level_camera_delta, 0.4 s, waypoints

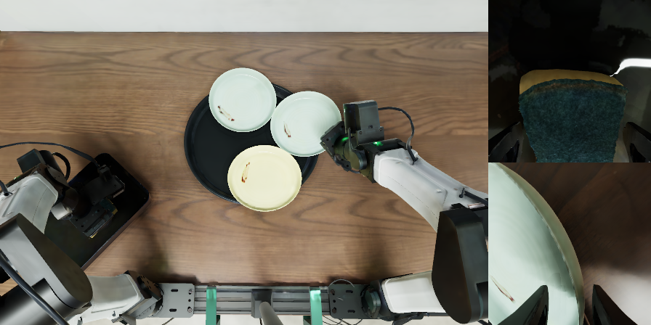R 216 734 308, -12 87 47, 65 43 -63, 29. L -362 758 130, 1 100 -1, 75 -1 -66, 67. Camera 787, 0 94 33, 100 0 0

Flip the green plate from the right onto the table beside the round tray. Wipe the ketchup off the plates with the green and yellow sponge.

R501508494498499500499 L502503497499500499499
